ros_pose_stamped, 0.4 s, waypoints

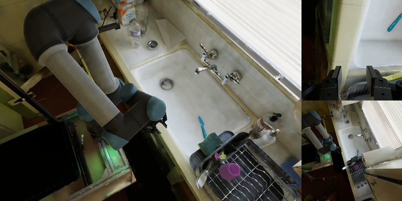R 264 -238 333, 33 -41 -85, 94 20 27, 32. Camera 80 -459 1121, 24 42 -87, 87 -49 0
pose: {position: {x: 0.2636, y: -0.2382, z: 0.3325}, orientation: {x: 0.631, y: 0.726, z: -0.048, w: 0.268}}
gripper: {position: 0.0321}

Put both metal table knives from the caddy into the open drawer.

pose: {position: {x: 0.2592, y: -0.3660, z: 0.3706}, orientation: {x: 0.688, y: 0.614, z: -0.027, w: 0.386}}
gripper: {position: 0.0372}
